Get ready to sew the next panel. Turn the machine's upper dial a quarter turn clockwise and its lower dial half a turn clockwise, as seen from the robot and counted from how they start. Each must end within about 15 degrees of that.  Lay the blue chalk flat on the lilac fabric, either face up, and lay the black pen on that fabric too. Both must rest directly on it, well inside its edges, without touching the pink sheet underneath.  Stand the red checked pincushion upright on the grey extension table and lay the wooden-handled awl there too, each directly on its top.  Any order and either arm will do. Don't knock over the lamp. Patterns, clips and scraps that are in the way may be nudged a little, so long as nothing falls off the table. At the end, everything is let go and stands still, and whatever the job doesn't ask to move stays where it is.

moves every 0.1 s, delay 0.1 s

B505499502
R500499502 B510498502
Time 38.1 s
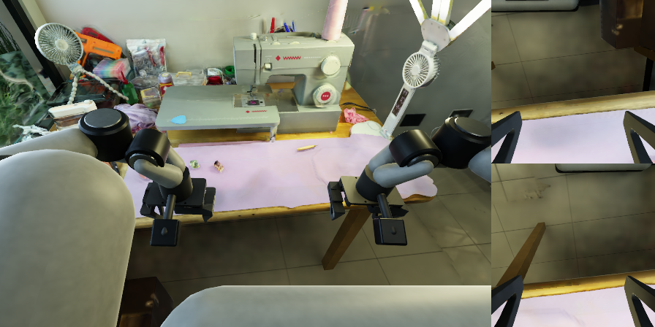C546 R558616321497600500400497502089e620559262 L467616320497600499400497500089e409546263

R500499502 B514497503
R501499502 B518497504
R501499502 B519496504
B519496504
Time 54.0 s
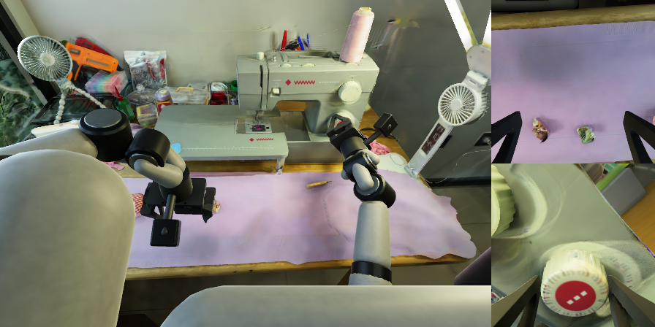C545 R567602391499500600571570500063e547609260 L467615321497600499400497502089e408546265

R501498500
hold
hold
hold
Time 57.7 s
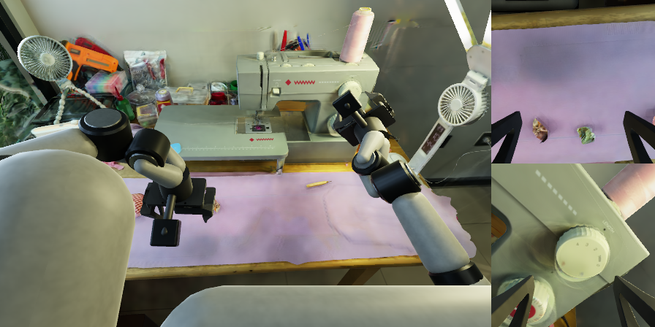C545 R567581384500499600563422499069e590599255 L467615321497600499400497502089e408546265

R498493500499499480500
R498495500499499482500
R497495501499499483500
R498497500499499488500
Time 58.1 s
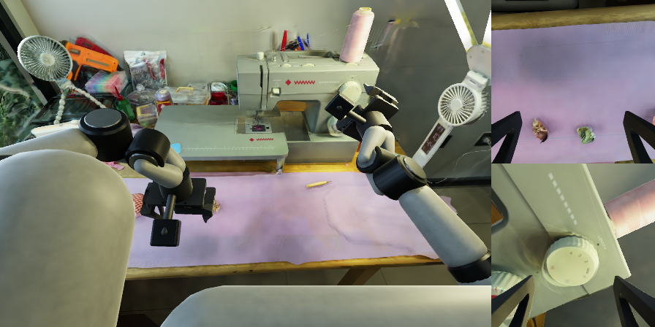C545 R567578384500499600541409500069e597593257 L467615321497600499400497502089e408546265

R498498500500499492500
R498501500499499496500
R498503500
R499504500
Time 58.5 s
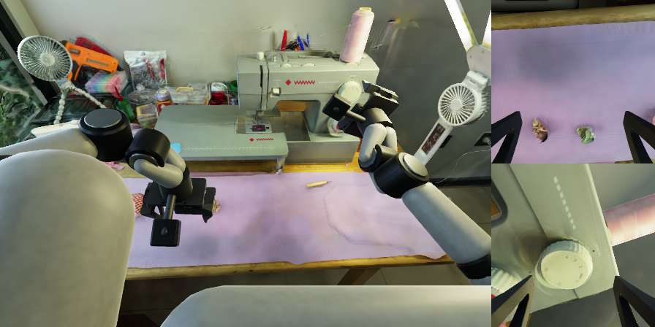C545 R567576384499499600535406499069e599591258 L467615321497600499400497502089e408546265

R499503500
R499503500
R499503500
R499502500
hold
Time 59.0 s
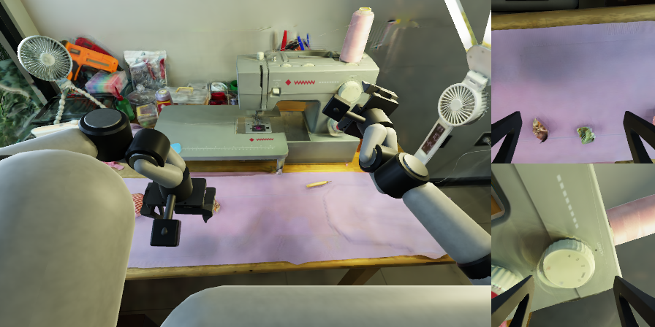C545 R567577384499500600535406500069e600590258 L467615321497600499400497502089e408546265

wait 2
R500502505
R500503510
R501502513
R501501512
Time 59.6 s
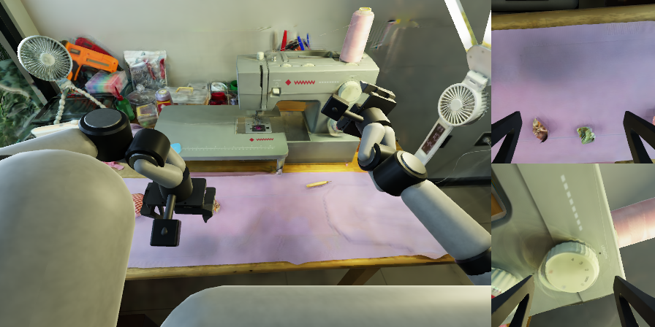C545 R567578387498501600534406501069e599590260 L467615321497600499400497502089e408546265

R500500511
R500500511
R499499510
R500498510
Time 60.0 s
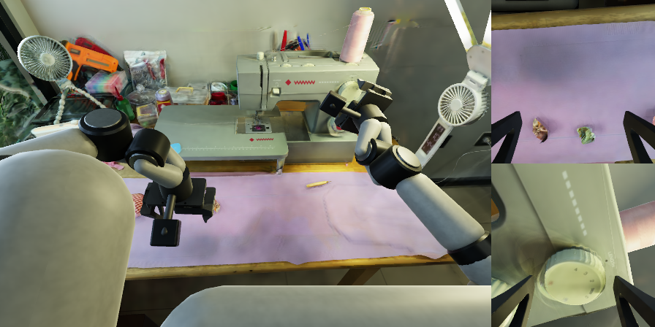C545 R567578391498501600534406501069e598590263 L467615321497600499400497502089e408546265

R500498506501501500495
R500500502501501500495
R500500500501500500492
R501500501501500500492
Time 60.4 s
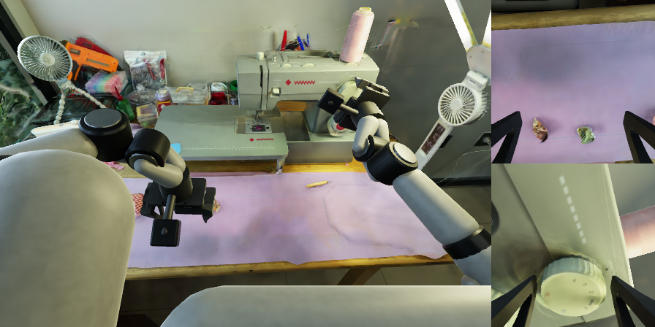C545 R566578392498500600534406501064e597590265 L467615321497600499400497502089e408546265

R502501501500501500492
R502501500500501500492
R501499500501500500492
R501499500501500500492
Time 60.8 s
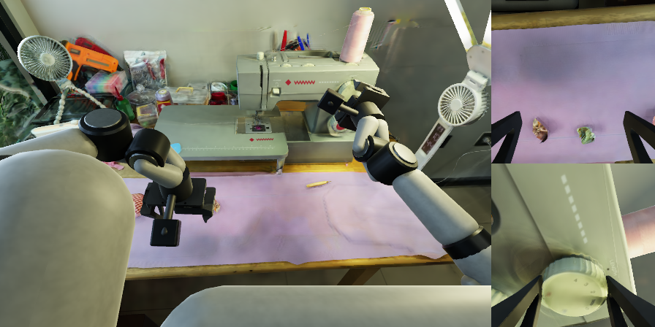C545 R566578392498500600534406501054e597590265 L467615321497600499400497502089e408546265

R501500500500501500495
R501499500501501500495
R501499500500500509506
R501499500500500517500
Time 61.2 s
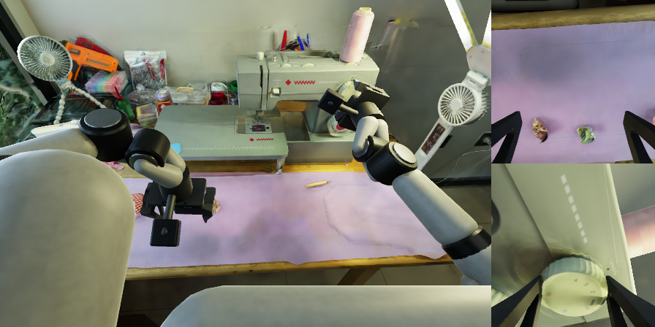C545 R566578392498500600536407501054e596591264 L467615321497600499400497502089e408546265

R501498500500500530500
R501499500499500539500
R501499500499500545500
R500500500499500547500
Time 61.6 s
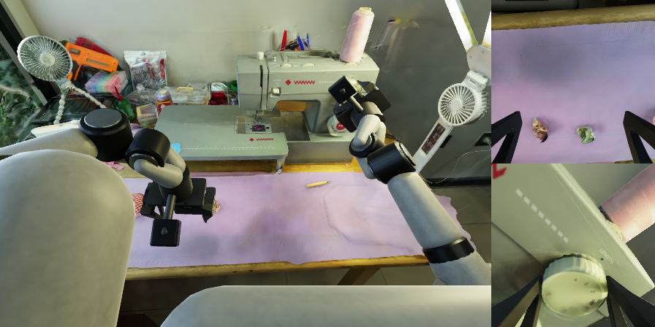C545 R566578392498500600572431501054e586598263 L467615321497600499400497502089e408546265

R500499500499500547500
R500499500499500547500
R500499500499500545500
R500499500499500543500
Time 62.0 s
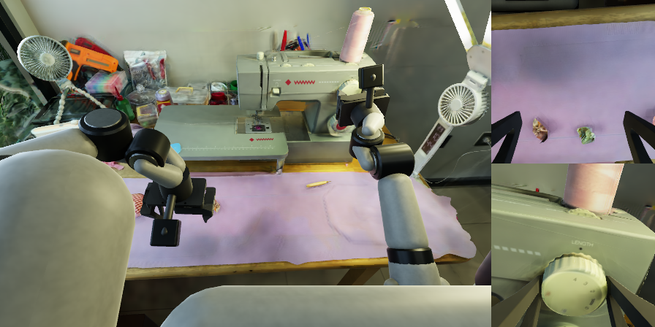C545 R567578392499499600600497501054e564607264 L467615321497600499400497502089e408546265

R500499500499499534500
R500499500500499526500e463498507
R500499500500499513514e478498504
R499499500500499504514
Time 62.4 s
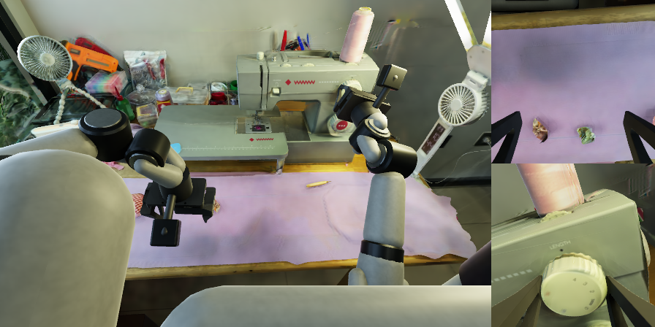C545 R567578392500499600594534500057e550608266 L467615321497600499400497502089e408546265

R498499499500499500510
R497499499
R498499500
R498498500
R497499496
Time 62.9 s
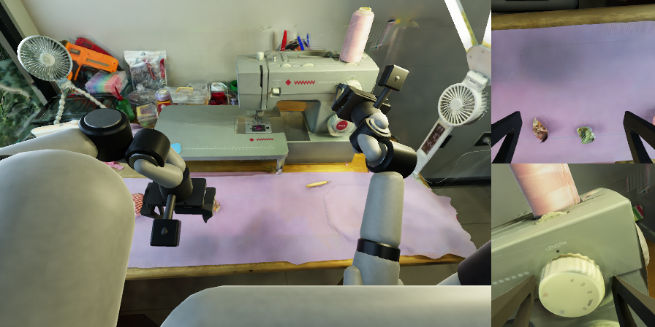C545 R567578392500500600594534500066e548607266 L467615321497600499400497502089e408546265

R499500492
R500498489
R498500488
R498500487
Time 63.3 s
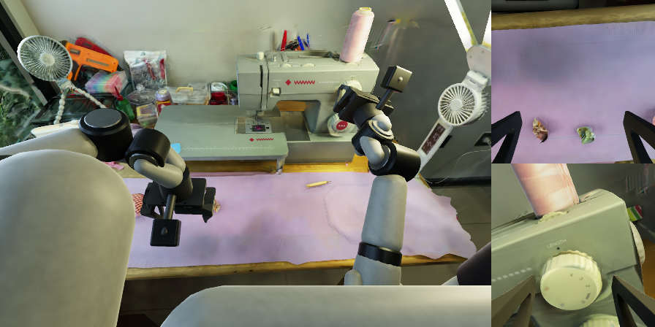C545 R568577389500499600594534500066e548608264 L467615321497600499400497502089e408546265

R498501487
R499501489
R498501491
R498499493e507502493
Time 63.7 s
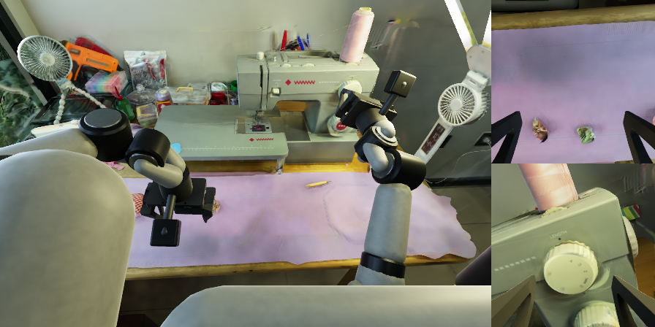C545 R568578385500500600594534500066e548609260 L467615321497600499400497502089e408546265

R498499494e508502494
R499499494
R500499494
R499500493
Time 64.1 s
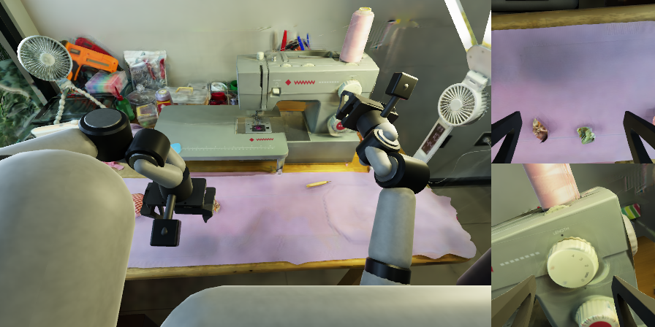C545 R567578383499499600594534501066e549610258 L467615321497600499400497502089e408546265

R499500494
R499500496
R500500498
hold
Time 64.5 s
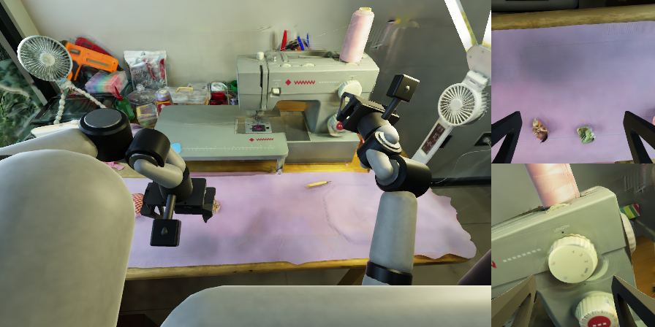C545 R567578382499499600594534501066e549610257 L467615321497600499400497502089e408546265

hold
hold
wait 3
R499501498499498498500
R498502497498496496500
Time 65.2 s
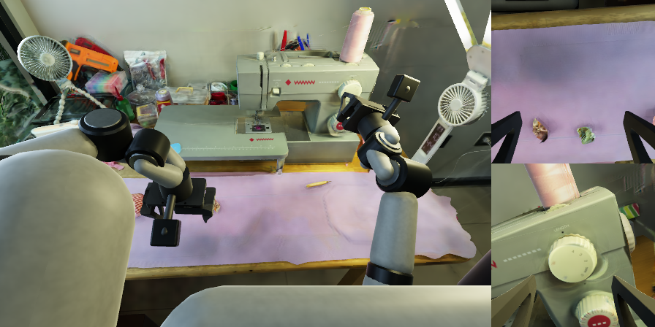C545 R567578381499500600594533501066e551610256 L467615321497600499400497502089e408546265

R497504494496493492500
R497505493495491489500
R496505491494489487500
R495506491493488486500
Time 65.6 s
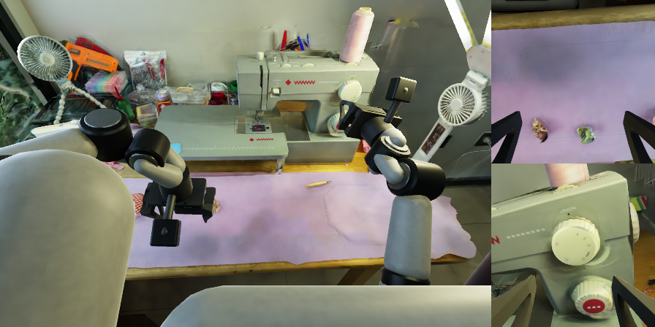C545 R566582378488510599597521509066e559610254 L467615321497600499400497502089e408546265

R495504490494487485495e542493496
R495504491494487485495e555487495
R495506491493487485494
R497506491493488485500
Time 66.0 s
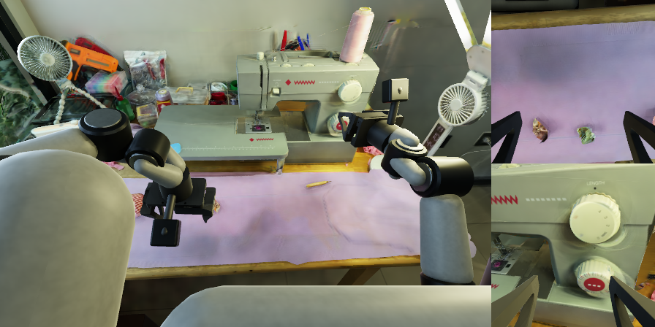C545 R563585374474523594596505526061e577606252 L467615321497600499400497502089e408546265

R498506491493489484500
R498507491493489484500
R498506492494488484500
R498507493494488485495
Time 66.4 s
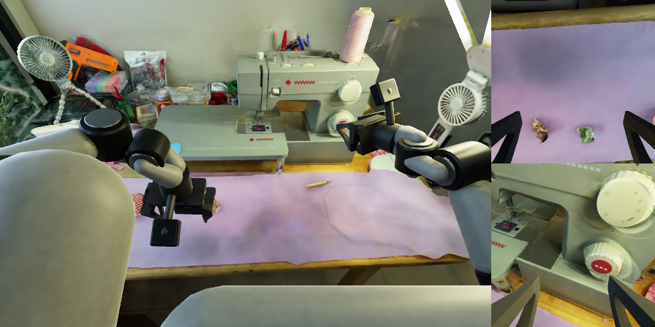C545 R562589370467537587592491539060e594597251 L467615321497600499400497502089e408546265

R496508493493487485495
R496508494493488485500
R497508494493488485500
R498510495492488485500
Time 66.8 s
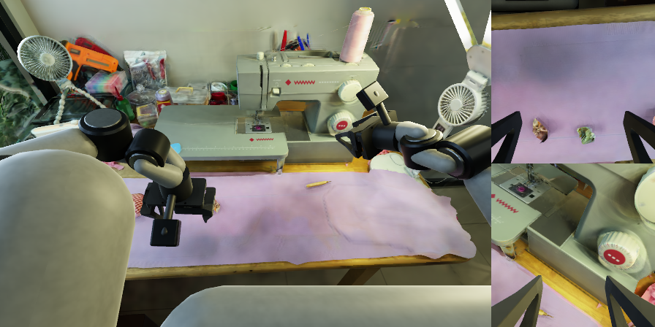C545 R559593366461554574579478558055e607583255 L467615321497600499400497502089e408546265

R499510496492488485495e525456515
R500510497493488485495e522453517
R502509499493488485495
R499508499493488486500
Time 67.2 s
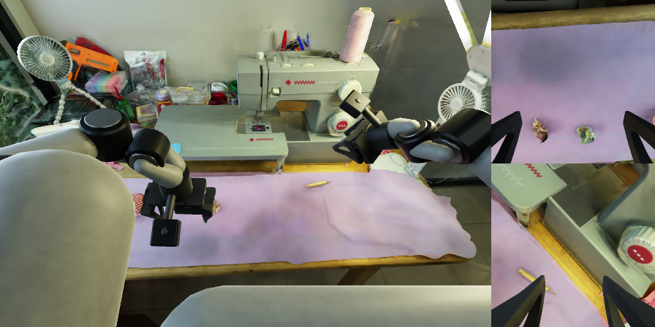C545 R557599363461571559562472574049e614568260 L467615321497600499400497502089e408546265

R501506501494489485500
R500505502495488485500
R500506503494488486495
R501506504494489486495e495473520
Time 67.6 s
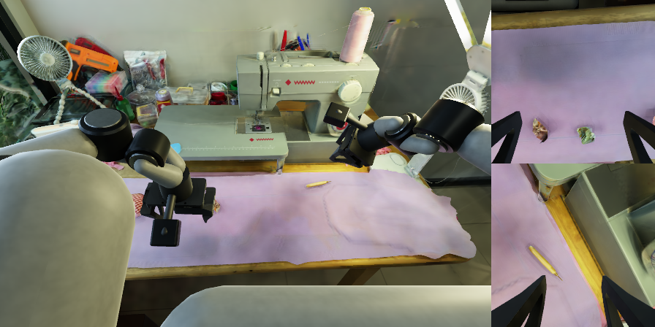C545 R556605361468584544542471586046e615557268 L467615321497600499400497502089e408546265

R499506504495489486500e493477520
R496504505495488486500
R496504506495488487500
R494506504494487487500
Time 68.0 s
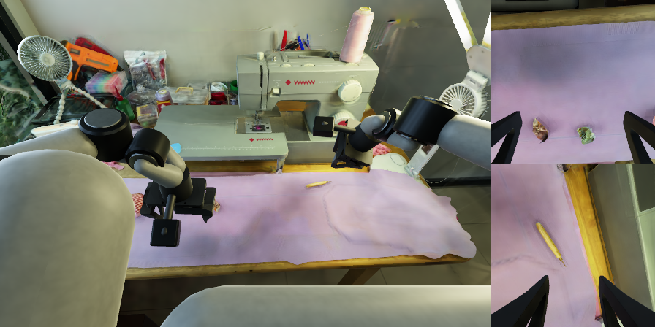C545 R556610361480593531522473594043e613550275 L467615321497600499400497502089e408546265

R494507503493487486495
R494507504494488486495
R494507504494488487495
R494508503493488487500
